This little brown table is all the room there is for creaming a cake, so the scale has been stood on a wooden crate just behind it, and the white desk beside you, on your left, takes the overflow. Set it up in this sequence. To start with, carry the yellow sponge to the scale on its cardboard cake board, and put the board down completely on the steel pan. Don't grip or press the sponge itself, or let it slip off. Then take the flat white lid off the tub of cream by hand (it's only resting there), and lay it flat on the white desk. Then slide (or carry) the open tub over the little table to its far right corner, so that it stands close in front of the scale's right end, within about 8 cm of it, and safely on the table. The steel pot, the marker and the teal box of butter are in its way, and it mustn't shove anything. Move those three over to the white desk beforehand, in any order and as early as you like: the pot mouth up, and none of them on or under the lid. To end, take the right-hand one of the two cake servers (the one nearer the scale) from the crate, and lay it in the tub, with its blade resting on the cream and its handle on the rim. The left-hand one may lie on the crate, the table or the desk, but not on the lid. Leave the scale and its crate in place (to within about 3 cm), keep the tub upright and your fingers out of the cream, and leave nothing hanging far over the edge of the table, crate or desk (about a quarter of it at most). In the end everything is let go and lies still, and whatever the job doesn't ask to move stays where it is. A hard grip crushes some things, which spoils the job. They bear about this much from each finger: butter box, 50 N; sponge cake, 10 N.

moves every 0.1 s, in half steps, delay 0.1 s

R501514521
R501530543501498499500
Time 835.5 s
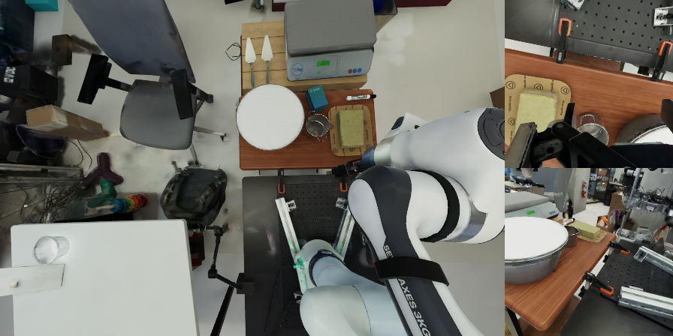C583 R560645261493600498404493473086e555541150

R503546565500496497489
R501556581500496497490
R501554581499494499492
R501554586499494499494
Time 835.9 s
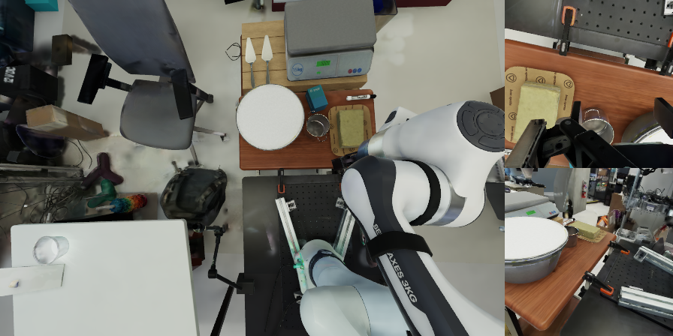C583 R560652269495600499404495472076e555539160

R502554591499494499493
R501550586500494500495
R499552588500494500493
R499554591500494500494
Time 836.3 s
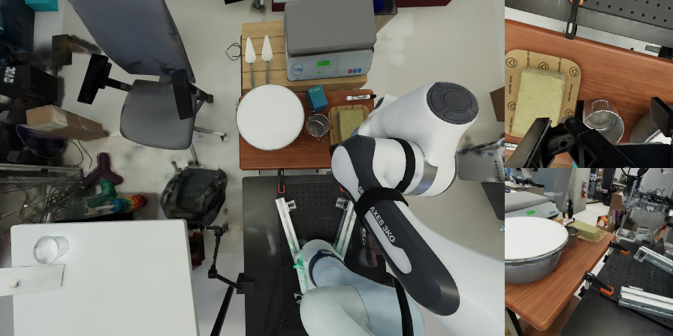C583 R561660279497600499405497470067e554538175

R498552586500494500495
R499554591500494500494
R501556592500496500493
R501552586501496501493
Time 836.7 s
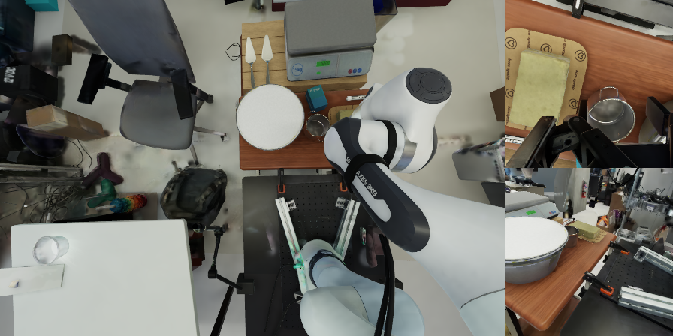C583 R561667290499600499405498468057e553539190

R501552586500496500493
R500550579501494499494
R498544575503494500495
R496538566
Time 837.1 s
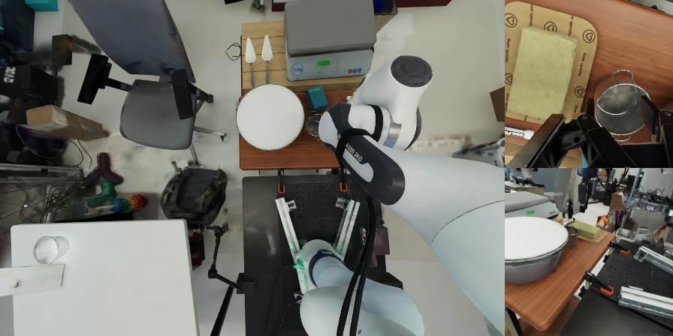C583 R562674300500600499406500467050e552542202

R497526549
R495520542
R496516537
R493514534
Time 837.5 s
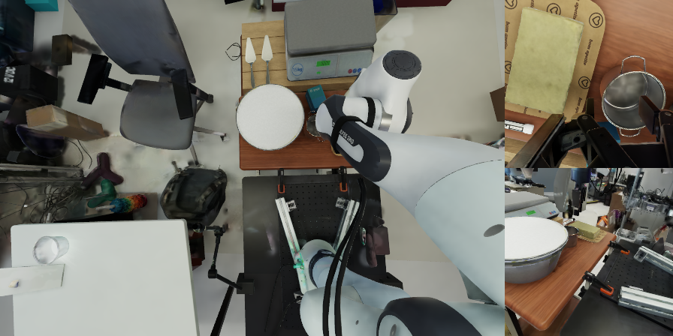C583 R562678305500600499406500466050e551545209

R494512532501496501500
R493512531
R495512530
R493514528
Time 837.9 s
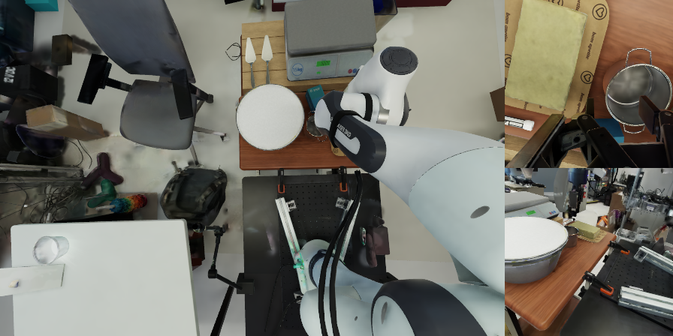C583 R562680308501600499406500466050e551547212

R493512525
R494508520
R492504515
R492502512
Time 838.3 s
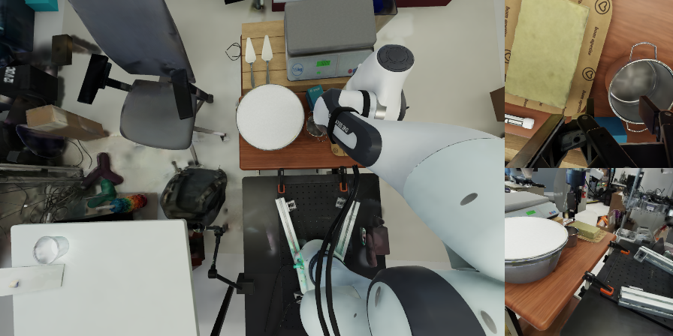C583 R562681310501600499406500465050e551548214

R494500511
R493500510
R494500508
R497500506
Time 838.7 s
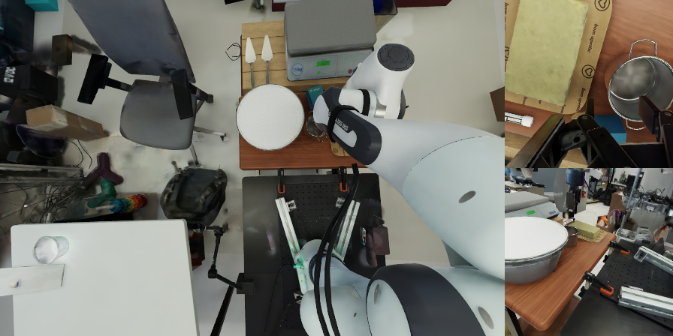C583 R562681311500600499406500465050e551548215

hold
hold
hold
hold
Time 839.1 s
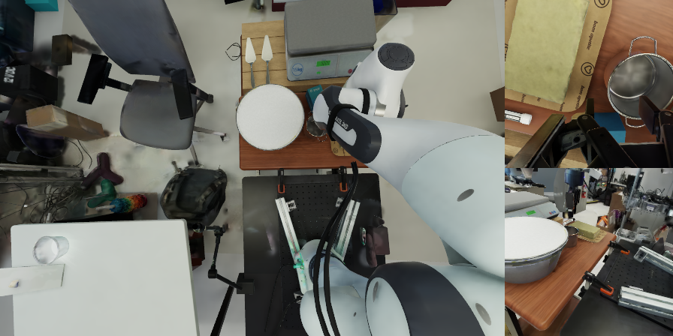C583 R562681312500600500406499465050e551549216

hold
R500520500
R500540500
R500560497
R500568497
R499566496
R500554494
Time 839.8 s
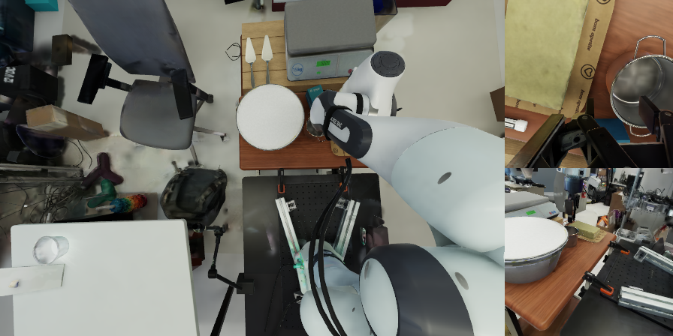C583 R561690312500600500406500465050e550551220

R502538496
R500528497
R501522499
R501520499
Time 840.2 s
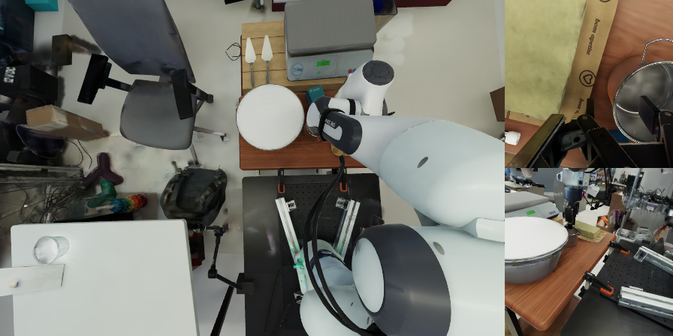C583 R561696312500600500406500465050e550554224

R501520499
R501520499
R501514499
R501512499
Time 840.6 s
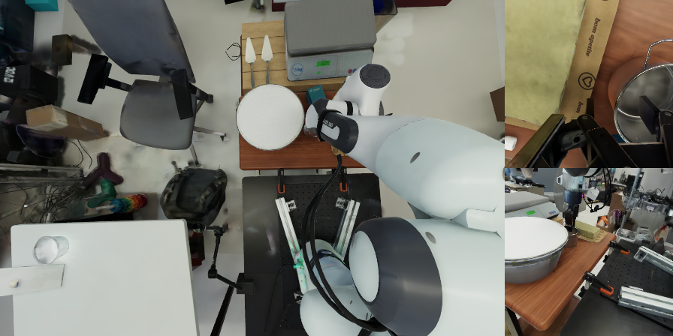C583 R561699311500600500407500465050e550555225

R503508500
R503504500
R503504500
hold
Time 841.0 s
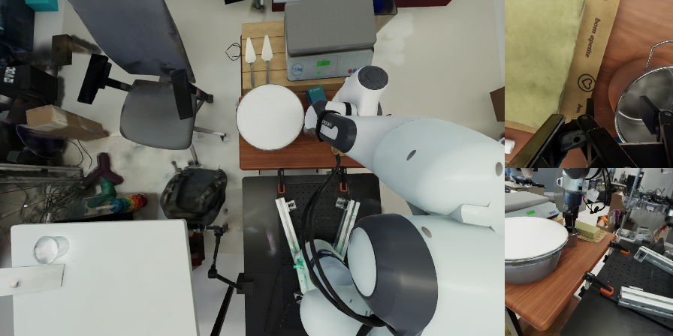C583 R561700311500600500407500464050e549556226

hold
R503500500500500500460
R503500500500500500460
R503500500500500500460
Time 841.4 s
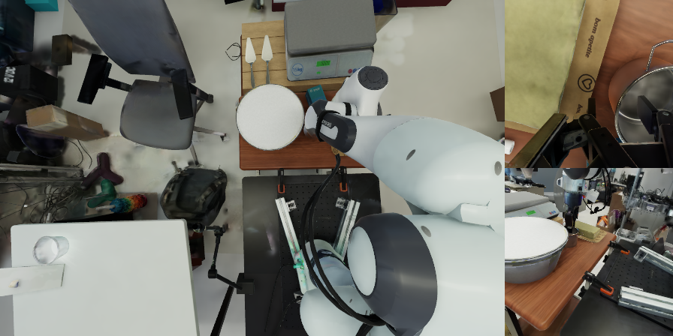C583 R561700311500600500406500465037e550556226

R503500500500500500463
R503500500500500500473
R501500499500500500482
R500500500500500500492
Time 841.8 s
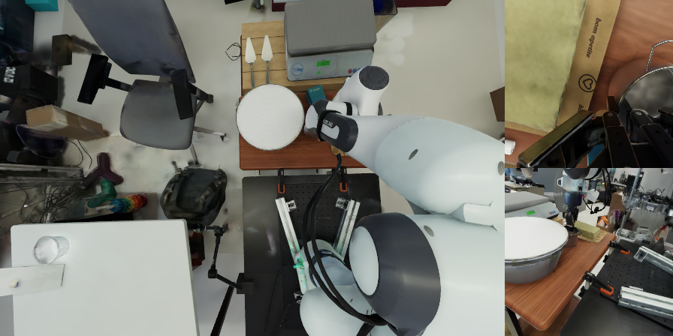C583 R561700311500600500406500465004e550556226

R500500500500500500495
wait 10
R500478500
R500456500
R500416497
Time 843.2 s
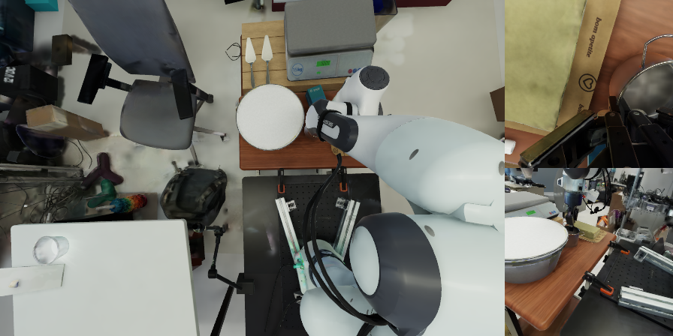C583 R561699312500600500406500465004e550555225

R499378493499496499496
R502348487499492499496
R504332483497490497496
R495332474497486497496
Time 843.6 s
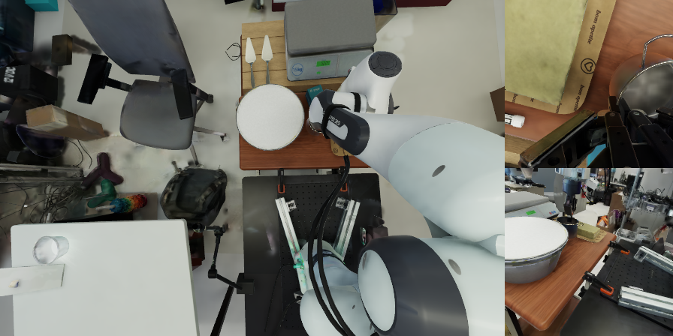C583 R561683314499600501408500462004e551550217

R488338470497482497496
R458362457497478497496
R430384448496476498496
R410422441496478498496
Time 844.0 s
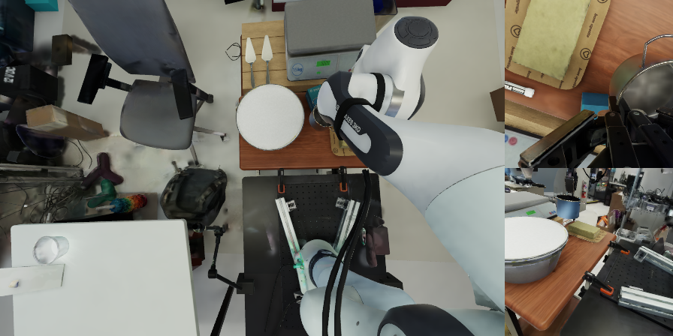C583 R556662313499600502411500454004e551543205

R405454438497480497496
R413478436496484496496
R418490434496486496496
R421492435496488496496
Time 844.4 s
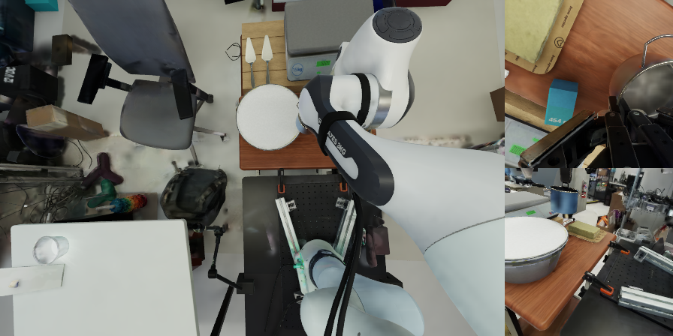C583 R541657307498600501417499444004e549541198

R423492437499490496496
R422490439499492496496
R420490440499492496496
R423488443500492494496
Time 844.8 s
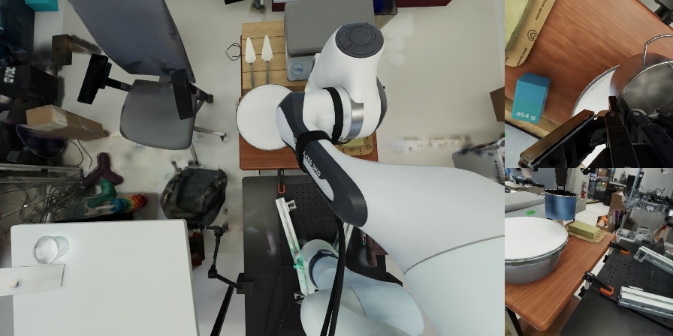C583 R528657301498600500421498438004e547540195

R423490443500492494496
R423490443502492496496
R426490446502492496496
R426490446502492496496
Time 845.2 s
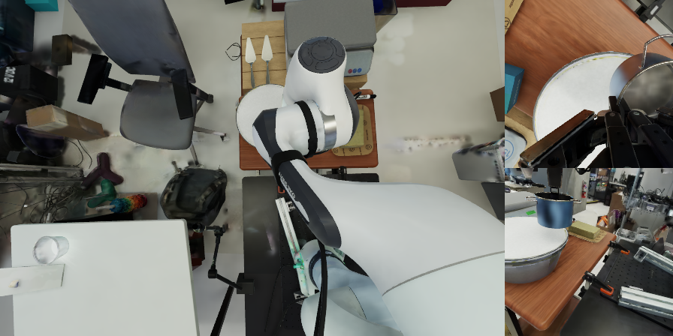C583 R514657296499600499425498433004e545539193

R424490447502492496496
R426492449502492496496
R424492450502492496496
R424492450502490496496
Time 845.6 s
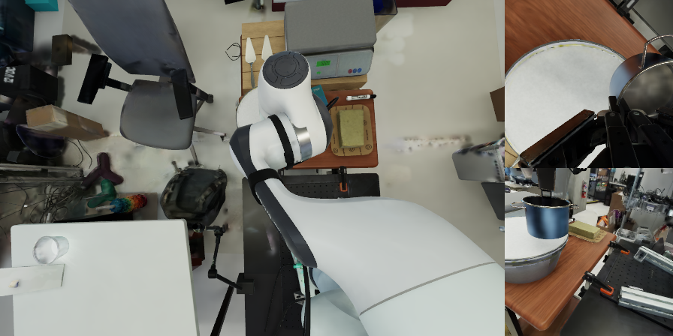C583 R501657290499600499430498429004e543539191

R426492452503492497496
R426492452503492497496
R423492454503492497496
R424492456503492497496
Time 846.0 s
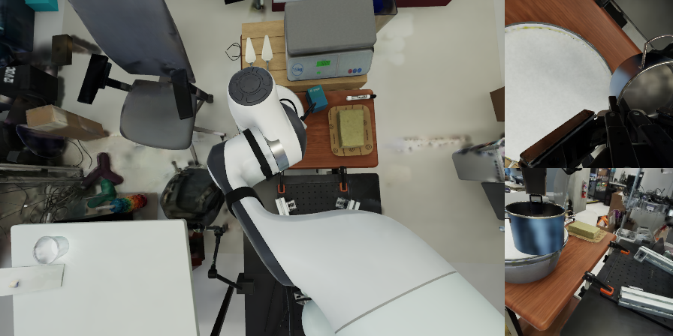C583 R488657284499600499435499424004e542539190

R421492459503492497496
R418492464503492497496
R419494468503492497496
R416496471500492497496
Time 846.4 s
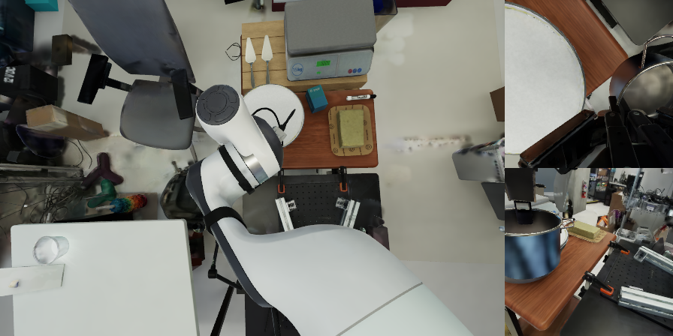C583 R475656277499600500440499420004e539539190

R413498471500492497496
R416500471502492496496
R415500470500492494496
R415500470500492494496
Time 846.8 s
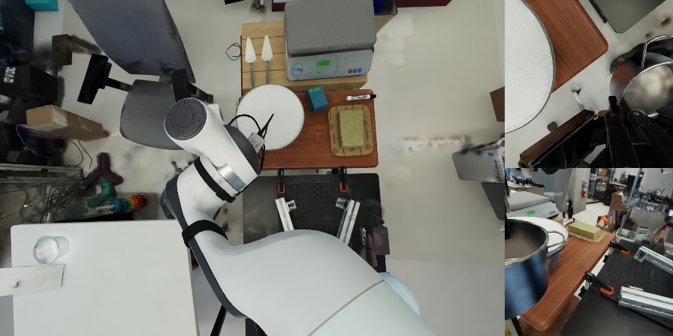C583 R462656272498600500445499416004e536540191

R416498471500492494496
R418498470500492494496
R418498470500492494496
R421498470500492494496
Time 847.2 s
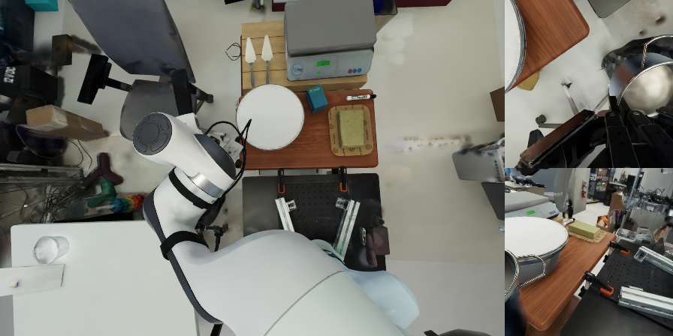C583 R449656267497600500451499413004e532542194

R419498468499492493496
R418498467499490493496
R421498467500492492496
R419498463502492493496
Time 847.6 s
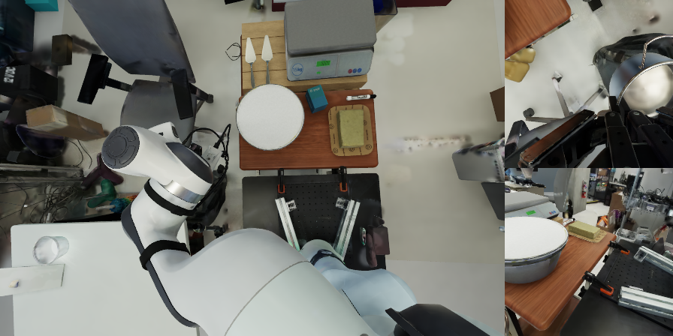C583 R436656261497600500457498410004e528544197

R420500460502492493496
R424500459502492493496
R425500455502490493496
R427498450502490493496
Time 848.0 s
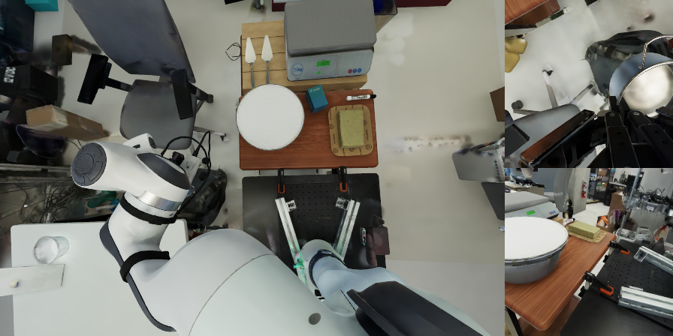C583 R423656254497600500463499407004e523546200

R431498449502492493496
R436498442502492493496
R442498437502492493496
R447500434502492493496
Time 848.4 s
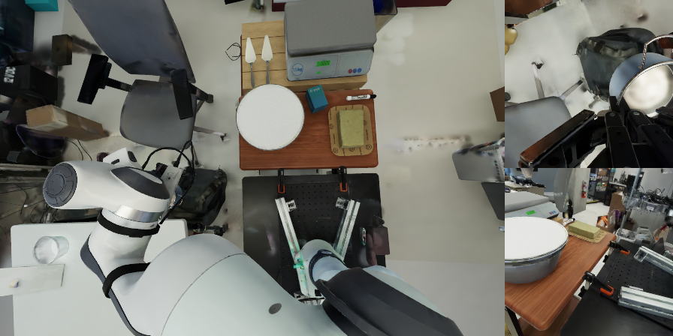C583 R412656245497600499469498405004e518549201

R455502427502492493496
R461504425503492492496
R465506424505492493496
R466512422505492493496
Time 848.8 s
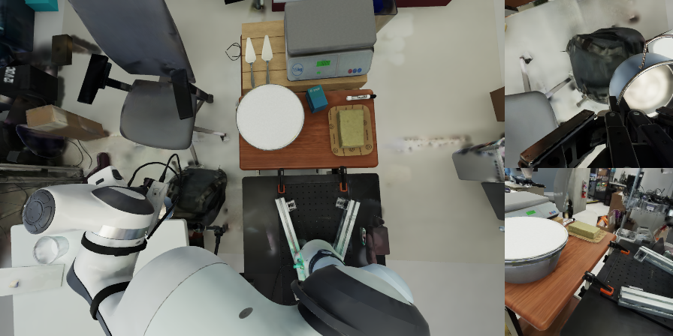C583 R405657233498600498475498403004e514550200

R466518422505494493496
R468522427505496493496
R466530428504496496496
R465536429504496496496
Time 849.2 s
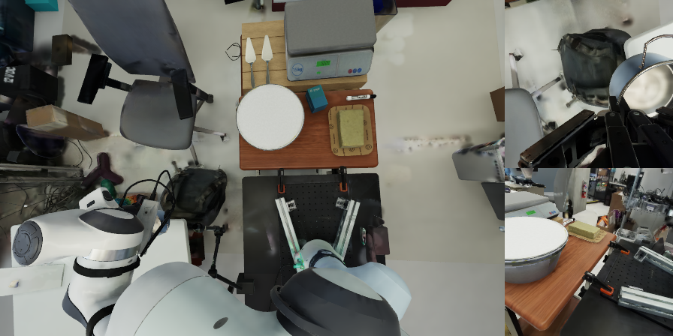C583 R400660220499600498480498402004e510552198

R465538432504498496496
R463546433506498497496
R462552435
R461554438504498499496
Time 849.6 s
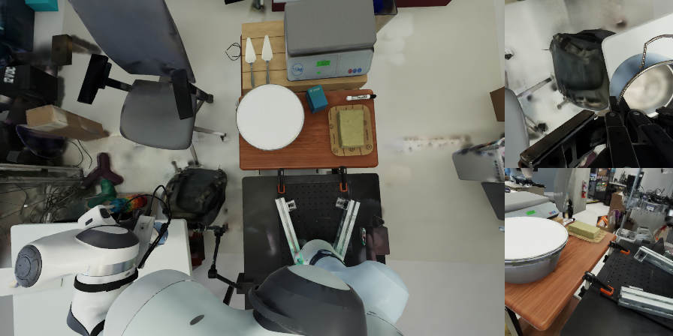C583 R395666209500600498483498401004e506555198

R468562451
R476564468
R481562482507502499496
R486556491507502499496
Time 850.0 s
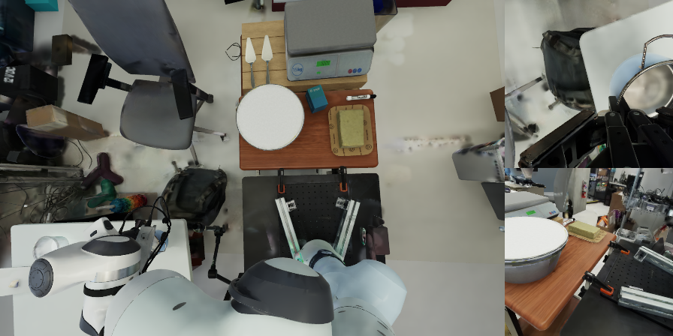C583 R392675201500600497485497401004e501559198

R489544497507502499496
R490534501507504499496
R494528505507504499496
R495524507507504499496
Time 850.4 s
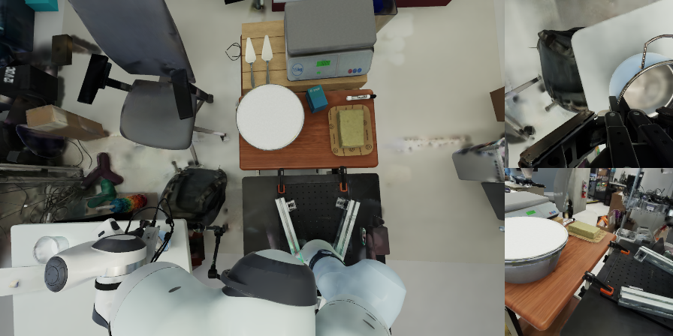C583 R390681200500600497485497401004e498562199

R497522508507504499496
R497522508507504499496
R497520508510502499496
R498518507510502499496
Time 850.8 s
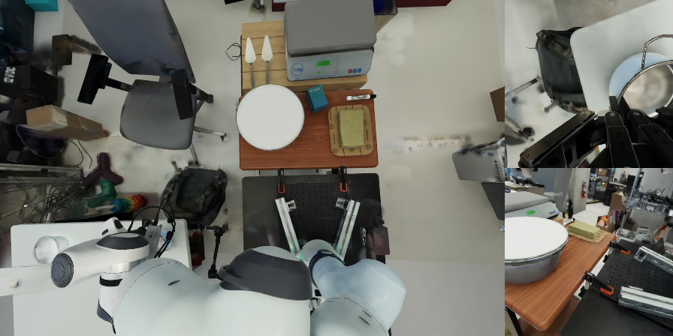C583 R390684200500600496485496401004e496563200

R498514507509502498496
R498510507507504499496
R498506507507504499496
R498504507507504499496
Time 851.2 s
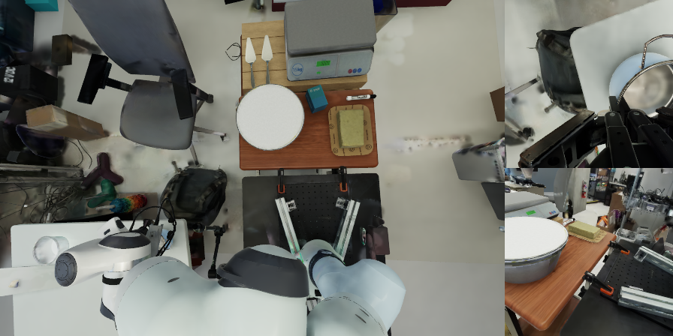C583 R390685200500600497485497401004e496564200

R498504507507504499496
R498504507507504499530
R500504506507502499530
R500502503506500500528
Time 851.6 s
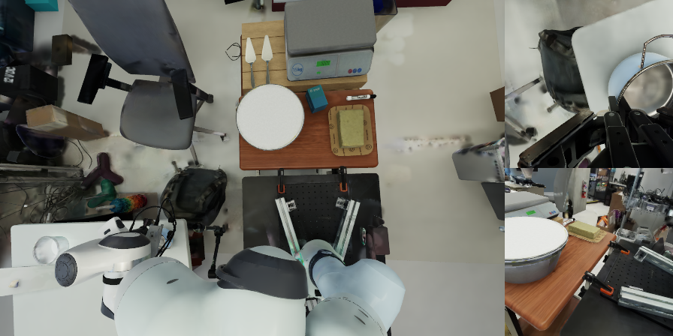C583 R390685201500600499484499401015e495564199

R501502501503500500519
R503502503501500499510
R503500503
hold
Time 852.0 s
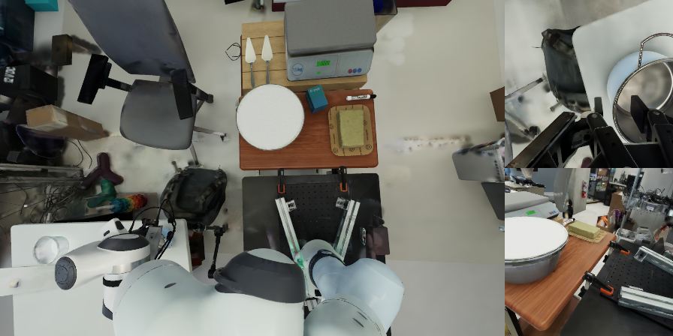C583 R390686201500600500484500401034e495564199

hold
hold
hold
hold
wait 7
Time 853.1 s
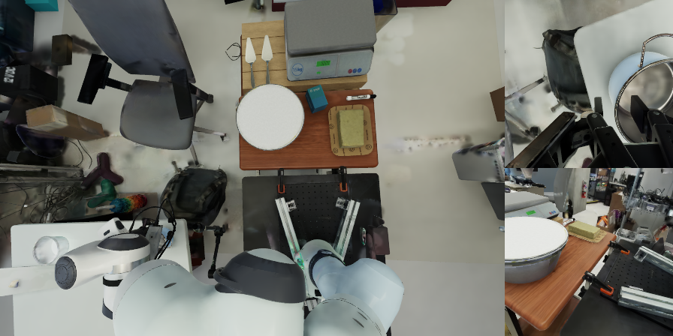C583 R390686201501600500484500401034e495564199

R501478499
R501456499
R505424514500504500500
R513398529499510501500
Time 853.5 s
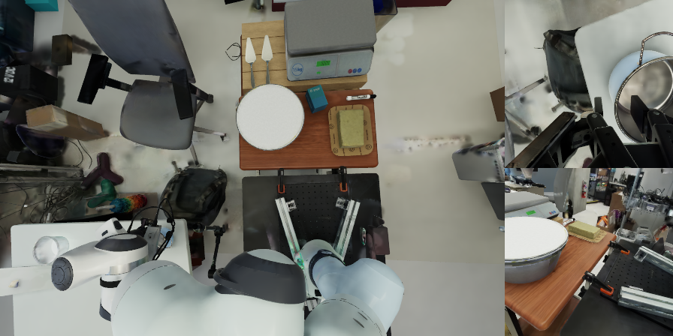C583 R389682202501600501484501401034e496562198

R523412555499520501500
R533438571496528501500
R538468577494530500500
R541488582493532501500
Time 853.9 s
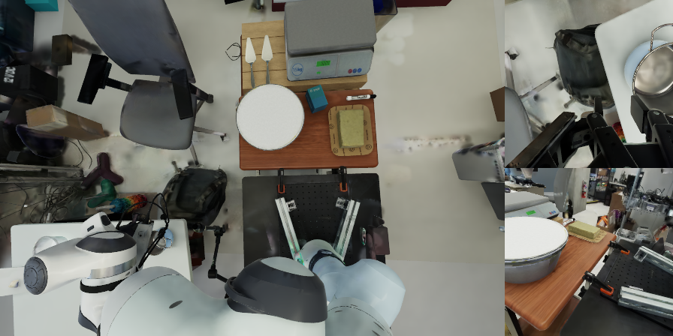C583 R391671212501600503474503403034e500559199

R541496582493534501500
R539494578493534501500
R539490578494536503500
R539488578496536501500
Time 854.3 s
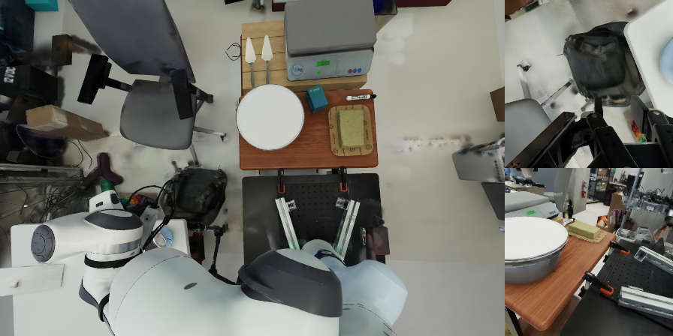C583 R396671226501600502460502409034e503558202

R538486574496534501500
R541486574494534503500
R544486574494536503500
R545488573494536503500
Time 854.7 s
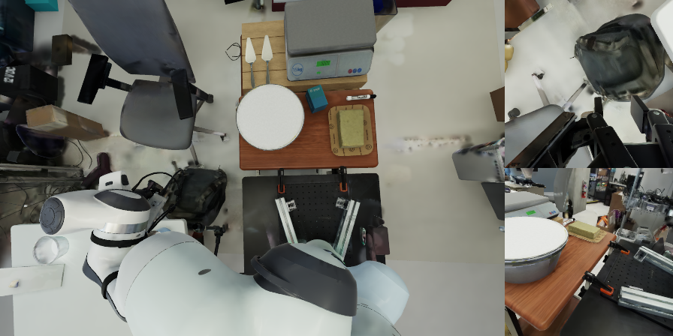C583 R400670239501600502446503416034e505558204

R552488571494536503500
R558490569494536503500
R561490563494534503500
R570492558494536503500
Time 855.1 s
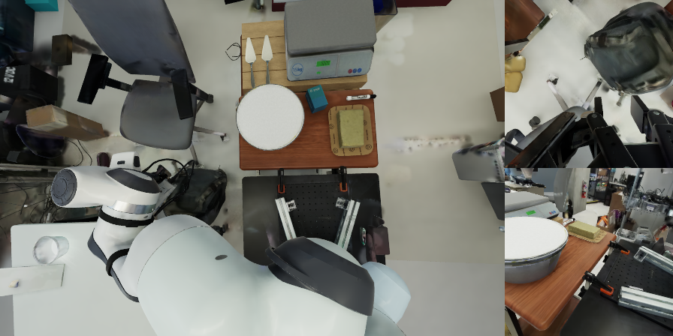C583 R407669252501600502433502426034e508557206

R576494553494536503500
R579496547497534503500
R585496544497534503500
R587496542497534506500
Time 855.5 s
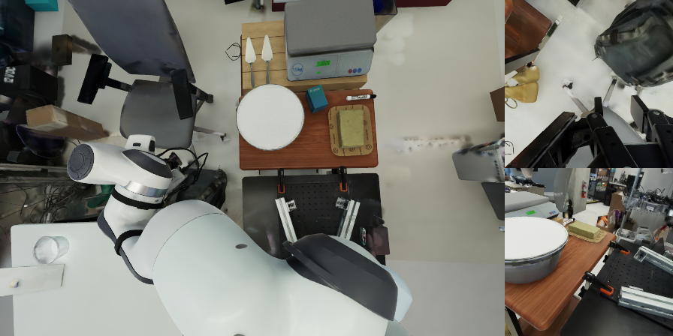C583 R417669263503600502422503438034e511555208

R586498537497534506500
R591498533498534507500
R592500529498534507500
R591500525498534507500
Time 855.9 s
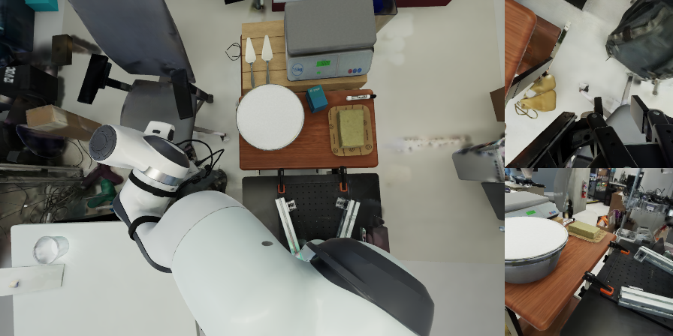C583 R429669271504600501413504450034e516553208

R594502522498534507500
R595502521498534507500
R594502519500534508500
R596502518500534508500
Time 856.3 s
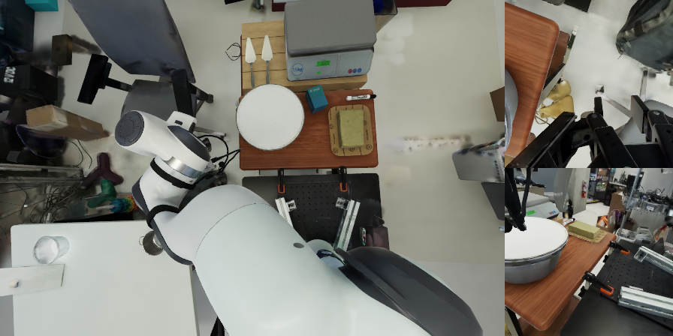C583 R442669277504600501407504464034e521550207

R597500519500534508500
R593500518500534508500
R594500519500536508500
R594502519500536508500
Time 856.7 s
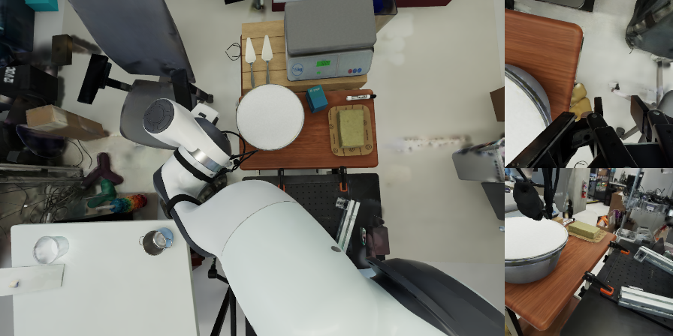C583 R455670282504600500402504479034e525548206

R590502518500536508500
R591502519500536508500
R591502519500538508500
R588502519501536507500
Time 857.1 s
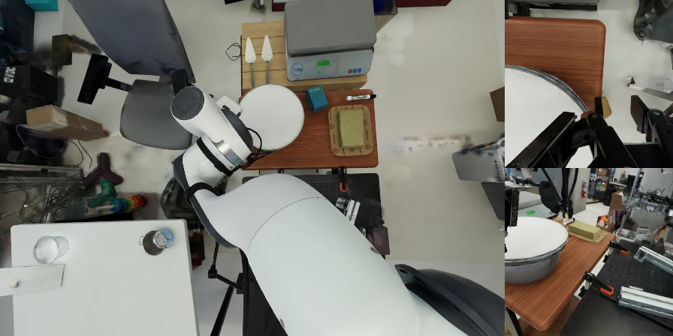C583 R469670288504600500400504495034e529546205

R588502519501538507500
R588502519502538509500
R586502519502538509500
R587502520502538509500
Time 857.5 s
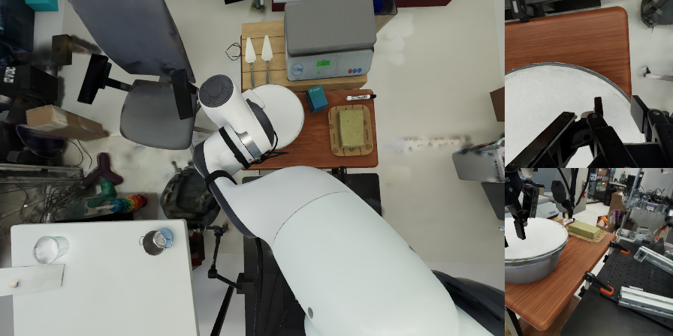C583 R482671293504600500401504512034e533545205

R588502522502538509500
R584502520502538509500
R585504522502538509500
R585504522502538509500
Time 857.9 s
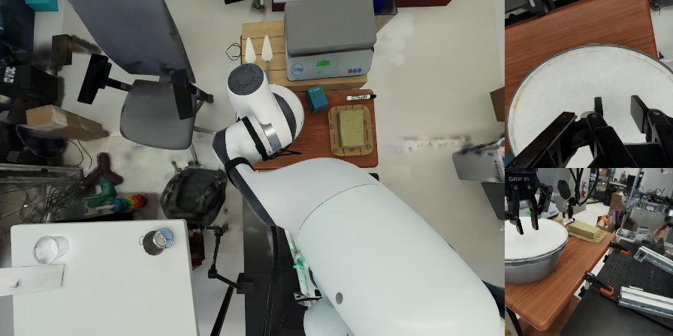C583 R496671298504600499404504528034e536545205

R583504522502538509500
R584504523502538509500
R583504525502540509500
R580504524501538507500
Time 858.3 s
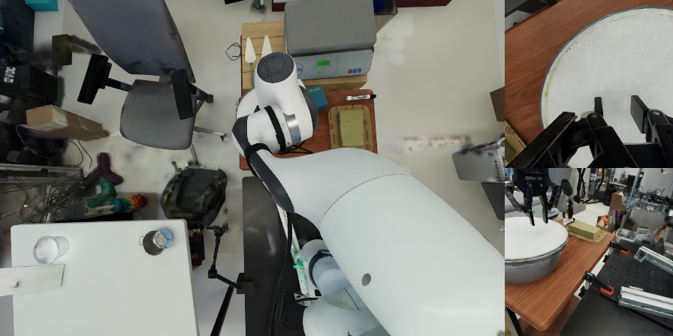C583 R509672303503600499410503544034e539545206

R582506527503538506500
R582508530503538506500
R579508533503538506500
R579510539504538507500
